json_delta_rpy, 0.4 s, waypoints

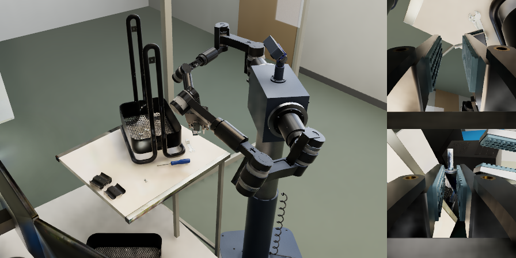R 368 9 171, -4 86 -51, -2 51 86, 11. L 348 42 200, -16 -51 -85, 96 -30 0, 20. Camera 539 1559 1251, -9 -82 -56, -99 10 0

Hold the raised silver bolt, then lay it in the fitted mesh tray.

{"right": {"position": {"x": 13.1, "y": -48.2, "z": 37.5}, "rotation": {"roll": -5.4, "pitch": 9.0, "yaw": -13.0}, "grip": 0.00}, "left": {"grip": 0.26}}
